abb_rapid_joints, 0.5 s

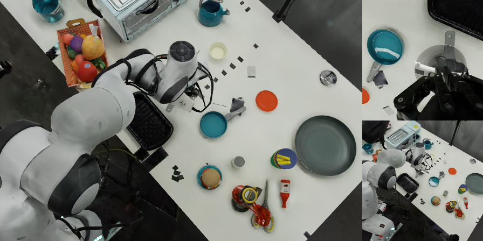R joints 4 26 -11 -111 6 137 -14, 617 -73 137, -1 -1 -100, -7 100 -1, 13. Camera 306 -243 1179, 20 11 -97, 49 -87 0
MoveAbsJ [4.1,25.9,-11.3,-110.6,6.1,136.8,-13.7], vmax, fine, tool0;
g_MoveTo 12.5;

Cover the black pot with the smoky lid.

MoveAbsJ [5.2,30.9,-10.8,-102.3,7.1,133.7,-7.4], vmax, fine, tool0;
g_MoveTo 0.0;
